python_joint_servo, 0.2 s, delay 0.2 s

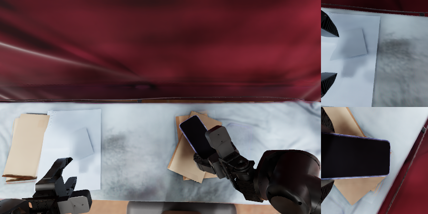R joints -3 -38 57 -107 -47 39 -30, 256 -76 61, 41 27 -87, 53 -85 -1, 78. L joints 31 71 -42 -116 -11 38 18, 182 373 79, 56 2 -83, -82 -10 -56, 63. Camera 149 46 797, 33 5 -94, 2 -100 -4
right.servo_j([-0.050, -0.657, 0.998, -1.867, -0.818, 0.675, -0.524])
right.gripper.move(0.078)
left.servo_j([0.539, 1.236, -0.735, -2.022, -0.188, 0.669, 0.307])
left.gripper.move(0.063)

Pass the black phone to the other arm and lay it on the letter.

right.servo_j([-0.162, -0.646, 1.079, -1.861, -0.693, 0.769, -0.339])
right.gripper.move(0.060)
left.servo_j([0.440, 1.247, -0.732, -2.085, -0.187, 0.622, 0.066])
left.gripper.move(0.094)
